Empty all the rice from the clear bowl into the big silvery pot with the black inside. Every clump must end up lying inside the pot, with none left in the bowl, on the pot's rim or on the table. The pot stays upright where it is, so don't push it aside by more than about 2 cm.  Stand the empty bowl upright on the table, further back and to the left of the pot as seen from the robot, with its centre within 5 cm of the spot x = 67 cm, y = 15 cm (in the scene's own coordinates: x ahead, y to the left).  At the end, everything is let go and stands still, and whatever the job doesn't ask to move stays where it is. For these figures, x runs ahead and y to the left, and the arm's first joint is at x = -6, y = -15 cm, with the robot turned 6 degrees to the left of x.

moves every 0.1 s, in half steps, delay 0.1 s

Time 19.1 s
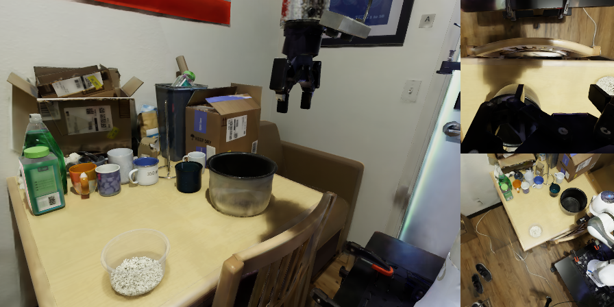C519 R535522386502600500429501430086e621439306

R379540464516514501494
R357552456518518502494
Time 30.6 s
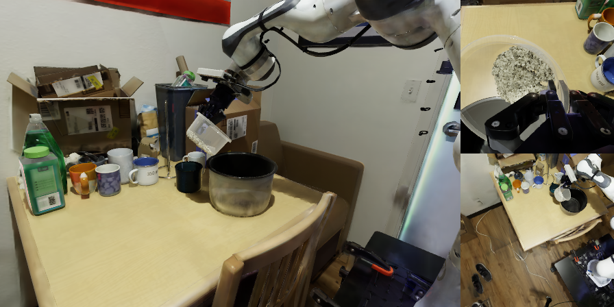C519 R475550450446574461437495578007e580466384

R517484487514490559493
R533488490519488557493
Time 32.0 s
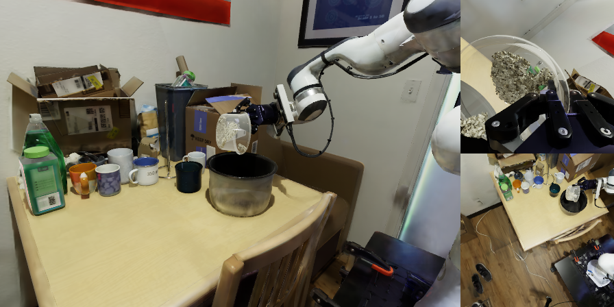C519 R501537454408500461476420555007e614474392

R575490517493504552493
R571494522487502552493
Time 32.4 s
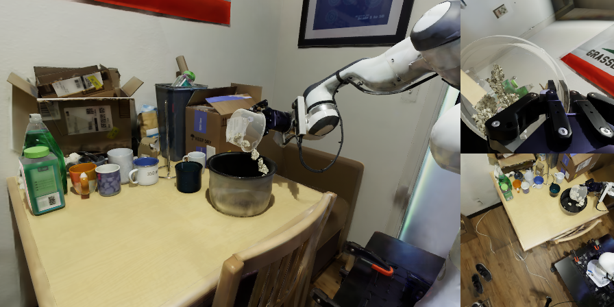C519 R514533457411474463500418557007e623484396

R557490525479498550493
R553488524480498548493
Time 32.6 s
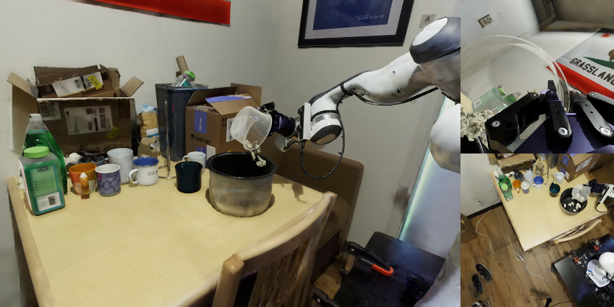C519 R520531459415461465511421561008e626491397

R549490523480498546493
R535498516482496534493
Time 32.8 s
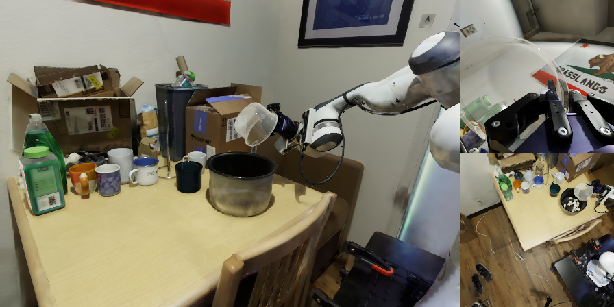C519 R526528461423445467524427564008e629499399

R521506511485496525493
R505510504489494513493
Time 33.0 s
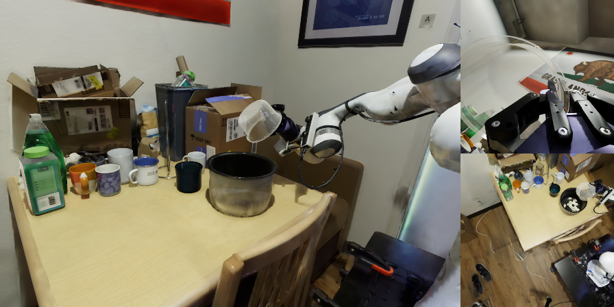C519 R529528462427439469530431566008e630503399

R494512500492494504493
R487514496494494498493
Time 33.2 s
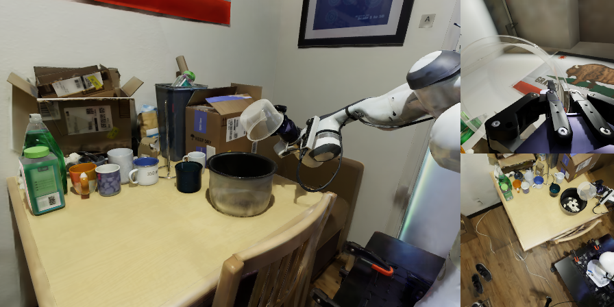C519 R530527463430435470534433566008e630506400

R485514495494494494493
R485516493494492494493
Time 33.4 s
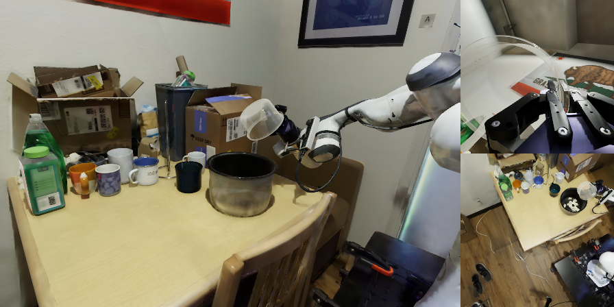C519 R531527463431434470535434566008e630507400

R484518492494492494493
R484518492494494494493
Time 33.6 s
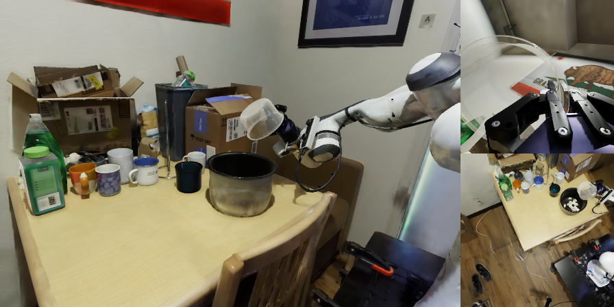C519 R531527463431434470534434567008e630507400

R485516493497496495493
R487514494499498496493
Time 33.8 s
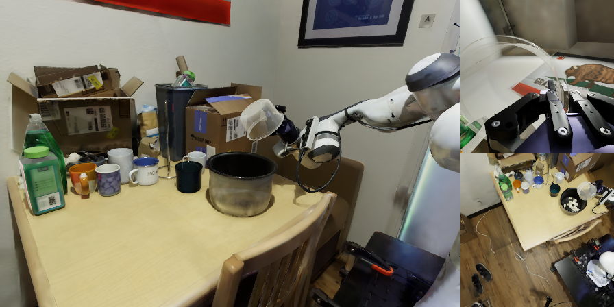C519 R530527463431434470533435569008e630508400

R491512497
R494508498
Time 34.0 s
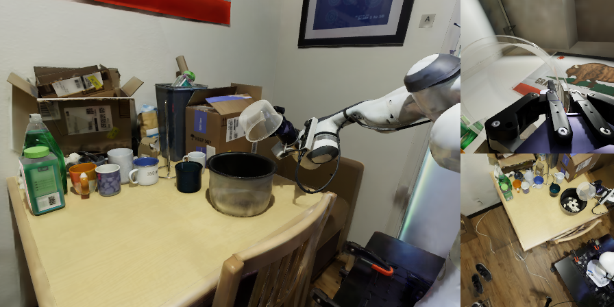C519 R529528463431434470532436569008e629508400

R497504501
hold
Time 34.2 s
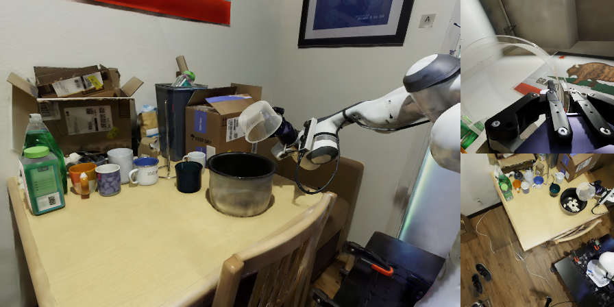C519 R529529462431434470532436570008e629508400

hold
hold
hold
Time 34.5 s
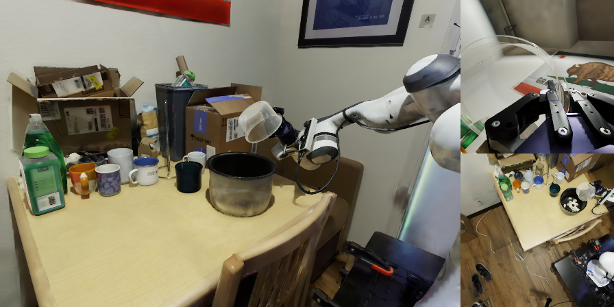C519 R529529463431434470532435569008e629508400

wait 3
R489498488506498496493
R479496480513496494493
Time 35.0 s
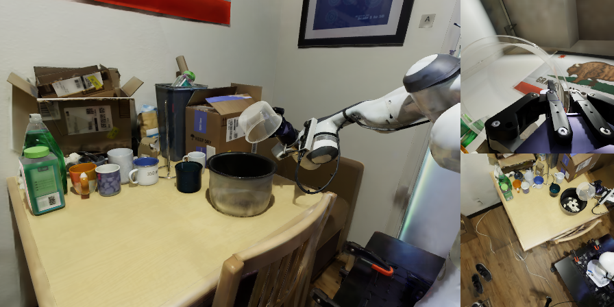C519 R529529463430435470531435569008e629508400

R453492459528490486493
R427488442542488480493
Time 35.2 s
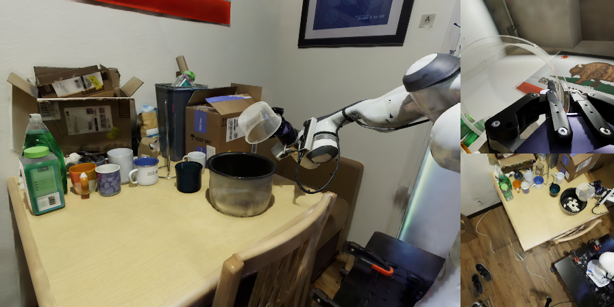C519 R528529461430437467529433568008e628507400

R398488421560482472493
R377490408572480467493
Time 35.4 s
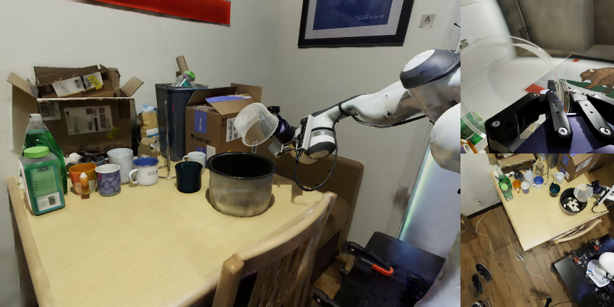C519 R523529457428444459524425562008e625504401

R367496400579478465493
R365504398584476465493
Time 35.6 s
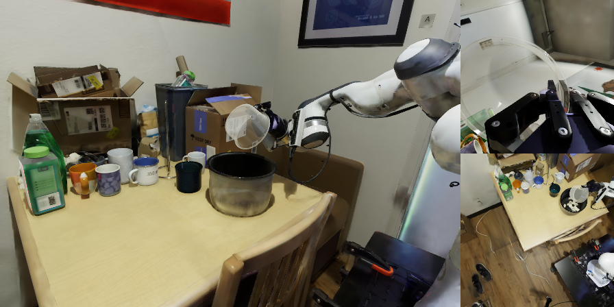C519 R513529450427458446514414548008e619498401

R369516399584476465493
R375526401584476465493
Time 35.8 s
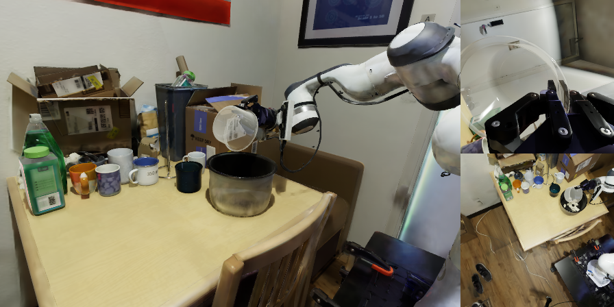C519 R502529443428478434503405530008e612491400

R380536405581476466493
R384546406581476466493
